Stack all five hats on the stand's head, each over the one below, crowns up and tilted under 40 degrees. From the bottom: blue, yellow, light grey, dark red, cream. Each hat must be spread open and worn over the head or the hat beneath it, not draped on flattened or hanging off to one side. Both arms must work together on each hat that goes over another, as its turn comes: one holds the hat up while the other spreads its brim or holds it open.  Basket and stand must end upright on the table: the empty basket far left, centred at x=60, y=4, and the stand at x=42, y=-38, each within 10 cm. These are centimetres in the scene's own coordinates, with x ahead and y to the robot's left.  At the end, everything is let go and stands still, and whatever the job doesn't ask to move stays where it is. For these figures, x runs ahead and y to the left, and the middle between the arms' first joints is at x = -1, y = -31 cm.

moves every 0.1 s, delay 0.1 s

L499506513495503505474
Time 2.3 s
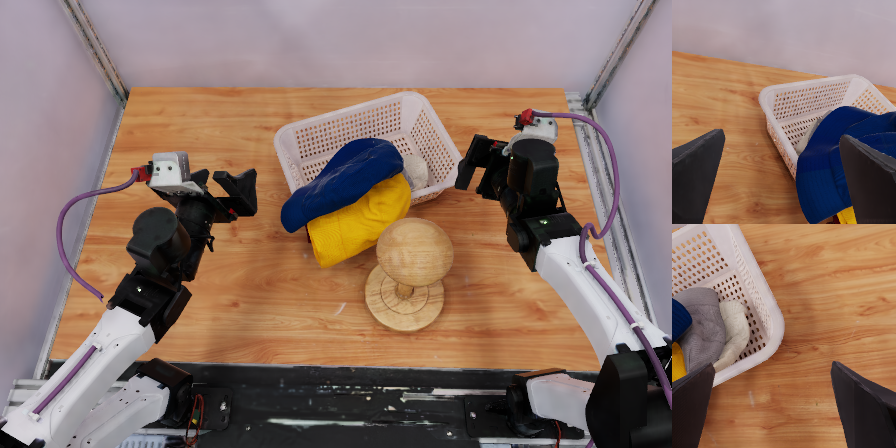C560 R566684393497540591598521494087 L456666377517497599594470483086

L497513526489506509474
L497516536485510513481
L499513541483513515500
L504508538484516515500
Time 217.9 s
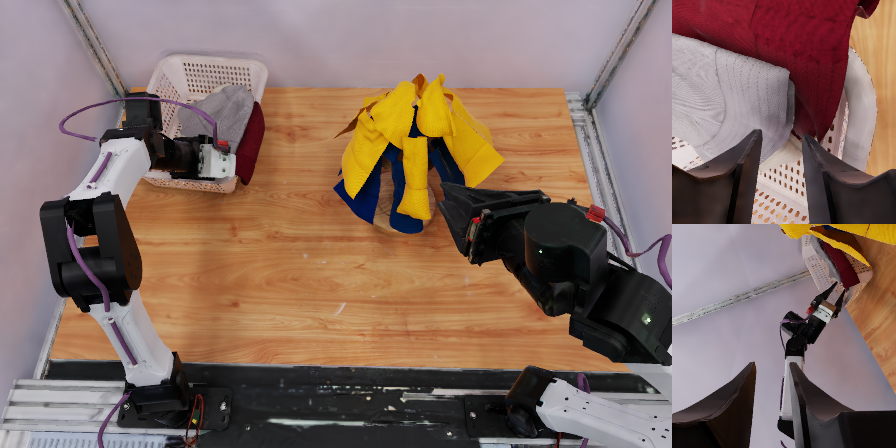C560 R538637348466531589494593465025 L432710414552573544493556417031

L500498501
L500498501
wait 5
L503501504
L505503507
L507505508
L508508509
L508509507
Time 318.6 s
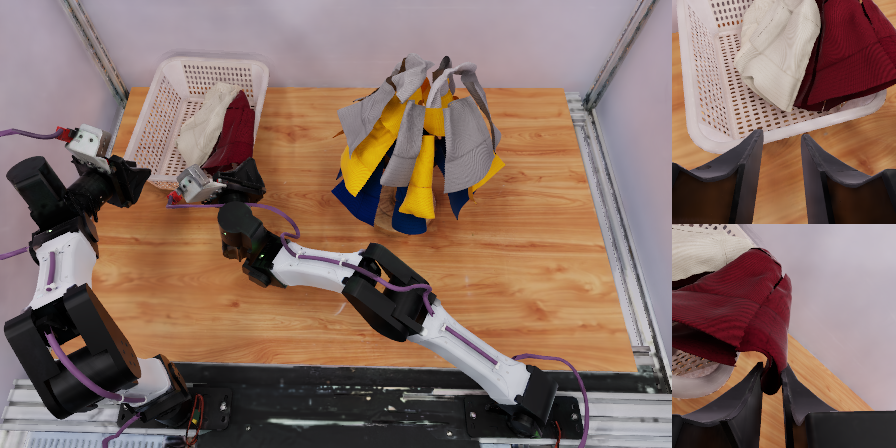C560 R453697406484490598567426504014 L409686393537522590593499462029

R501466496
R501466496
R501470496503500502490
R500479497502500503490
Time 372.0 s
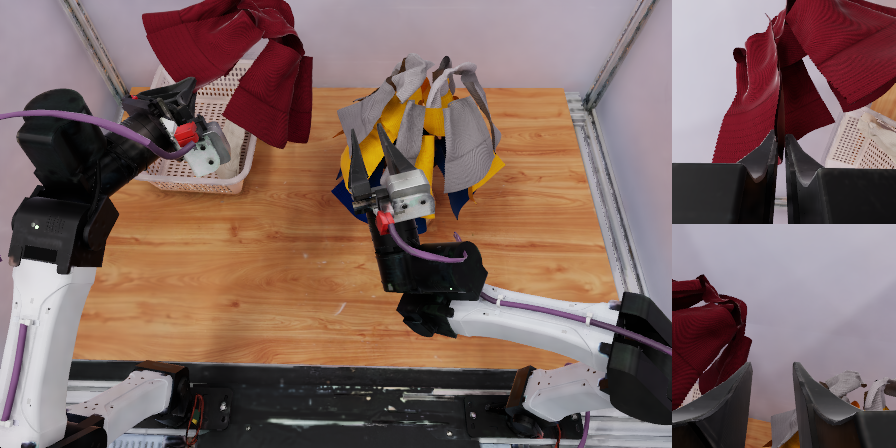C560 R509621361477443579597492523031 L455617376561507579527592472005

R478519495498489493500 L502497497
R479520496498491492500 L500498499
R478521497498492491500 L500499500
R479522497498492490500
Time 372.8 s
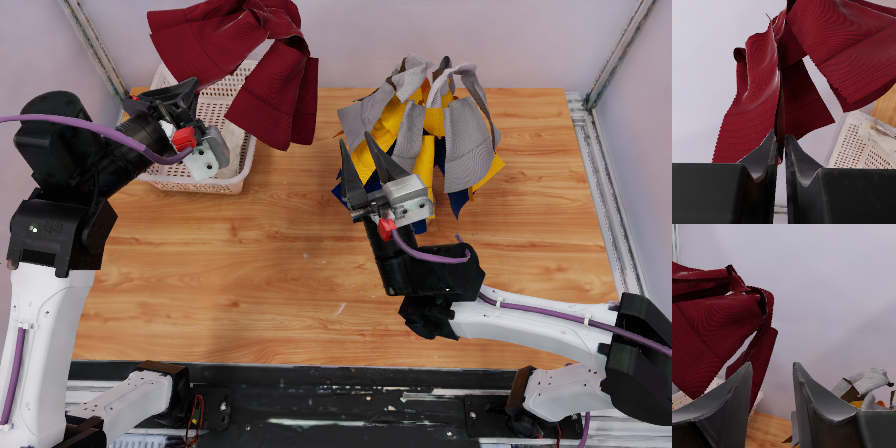C560 R505625360468444577594490532031 L456616375563505577527592472005

R497505500499500497500 L499501502
R499502500 L499502502
L499502501
R502499500 L499502502
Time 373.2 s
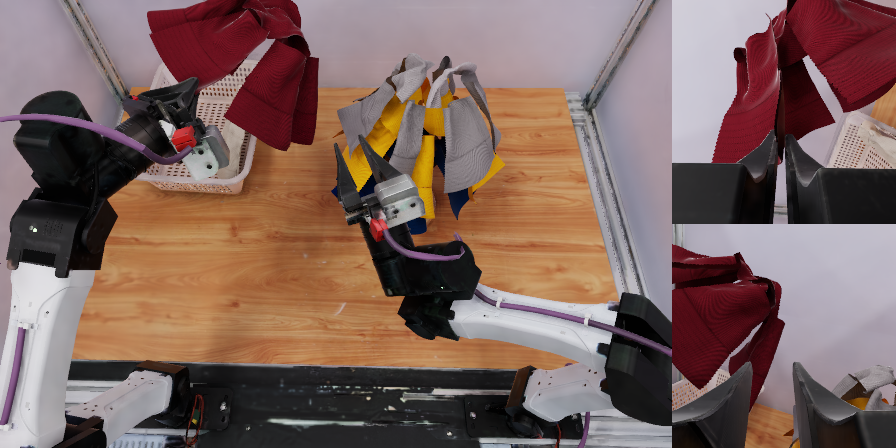C560 R504627361466446577594487533031 L456616375563505577527592472005

R502498500 L499501501
R502498500 L499502501
R502498500 L499501501
R502498500 L500502501
R502498500
R502498500
R502498500
R502496498497499508500 L500499500499499497496
R501493496494496515500 L501496499498497494496
R501491495491494522500 L501493498497496491496
R501488495489493526500 L501491497496495489496
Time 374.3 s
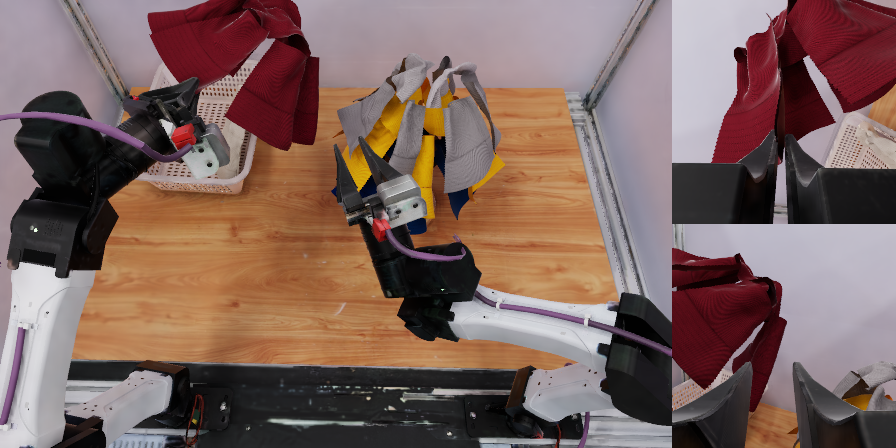C560 R504627360467447578594493535031 L456616375563505578529591471005

R502485495488493529500 L498488497496494488496
R501483496488493530500 L497486496497494487496
R501484496488493530500 L497482495498493486496
R500486497487493529500 L497479494499493486496
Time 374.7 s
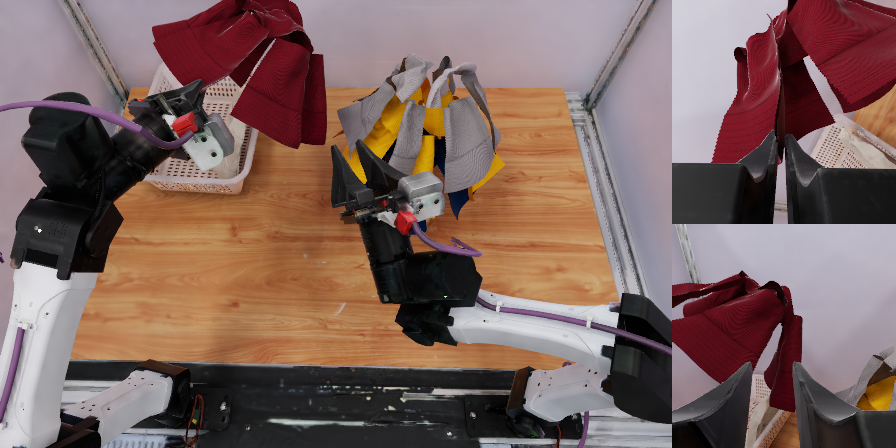C560 R504623357475449582589521541031 L457616375559504581541585466005

R499488497487492529500 L497477492499493486496
R497489497487492528500 L495475492500493486496
R496491497487492528500 L494475492500493486496
R496492497487492527500 L494477492499493486496
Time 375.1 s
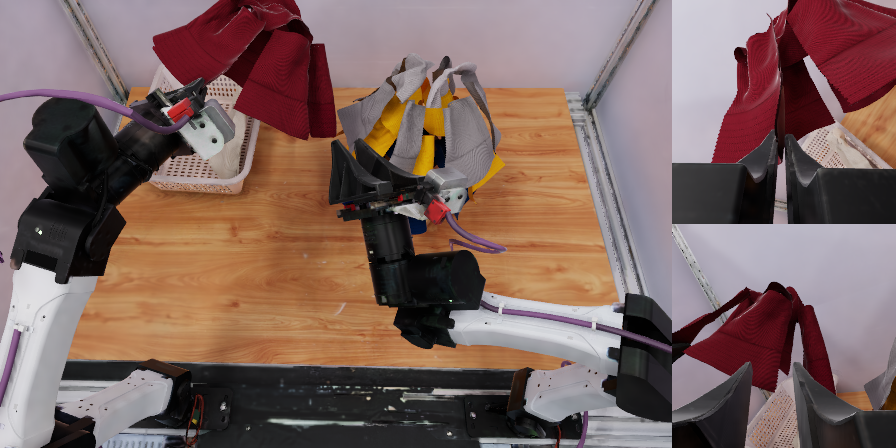C560 R505619356482452586576548543031 L458614374555501583551578465005

R495493497486492526500 L495478492499493486496
R493494498486492525500 L496478491499493485496
R492494499486492524500 L496481492499493486496
R491493500487492524500 L495482492498492486496
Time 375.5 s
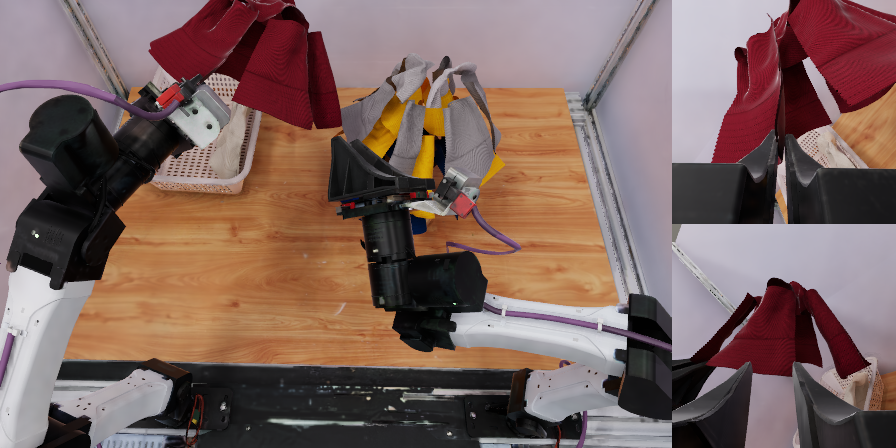C560 R505617354487457589560569542031 L459612373551499586560572465005

R489493502487492524500 L493480492499492486496
R487493504487492524500 L493479492499492485496
R484494505486491523500 L493483493498492486496
R482496506486491522500 L494485493497492486496
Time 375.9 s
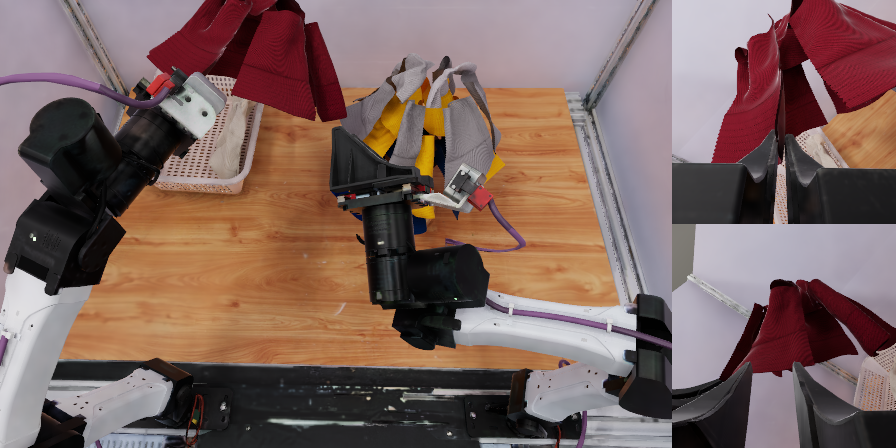C560 R505612354491464593536586537031 L459609371546496589570563467005

R479500506486491521500 L495485493497493486496
R478501506486491521500 L494486493497493486496
R477502506486491521500 L494488493496493486496
R477502506486491521500 L494489492496492487496
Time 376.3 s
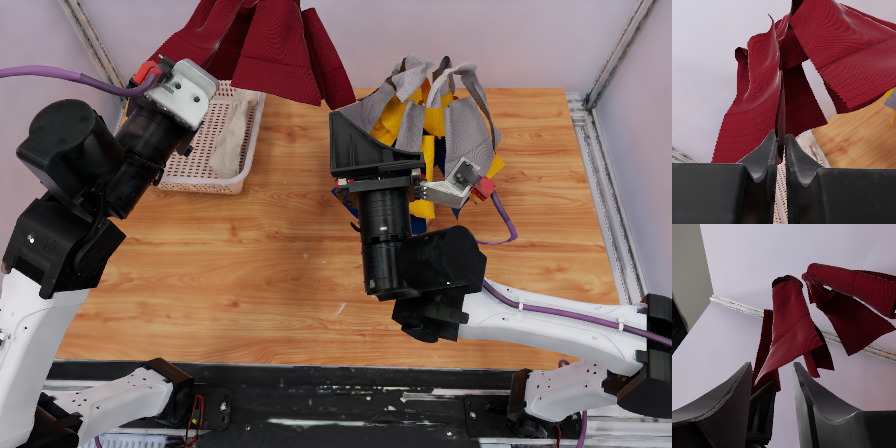C560 R503608355491473596507596528031 L460607370540493591580551469005

R478501506486491521500 L495491494497494490496
R479502505486491521500 L494493496498495493496
R482506505489493514500 L492495498499496496496
R483507505490494512500 L493494497500497498496
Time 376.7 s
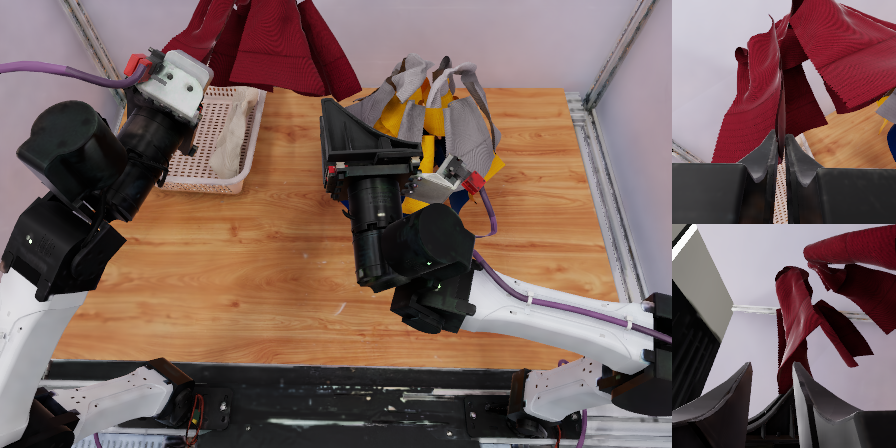C560 R501605356489479597485597519031 L460606369536493593584545470005

R483508505490495511500 L495494497
R483504505490495511500 L495493496
R485502505490495513500 L497494496
R486503505490495513500 L498496497
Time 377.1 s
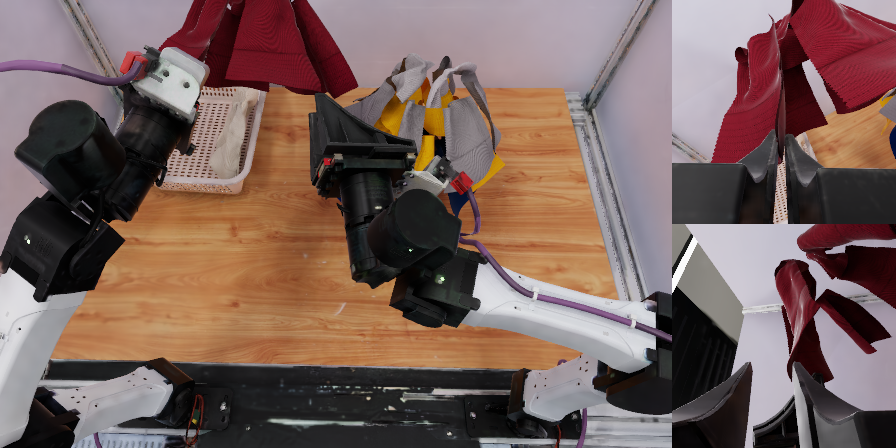C560 R498603356486486598468594509031 L459605368534492594586544472005

R485504505491495513500 L500499498
R486506505493496508500 L500500499
R488508504495497503500
R489508503497498500500
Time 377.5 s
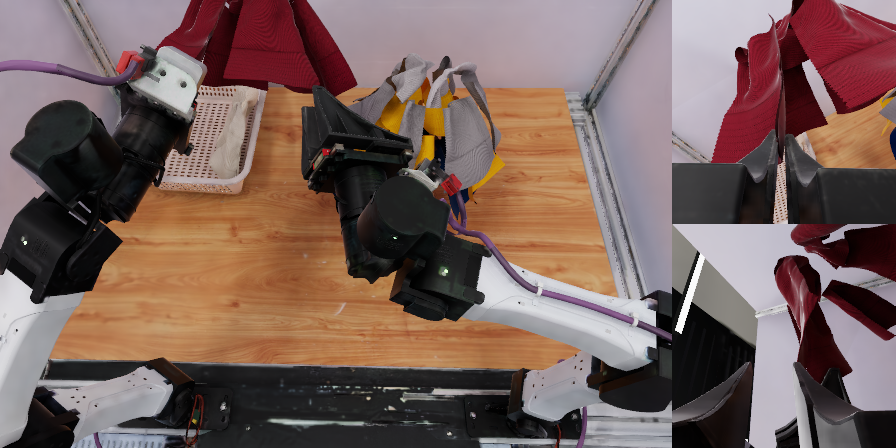C560 R497603357484489598457590503031 L459605368534493594586544472005

R490506503498498499500
R491504503
R491504503
R492503502
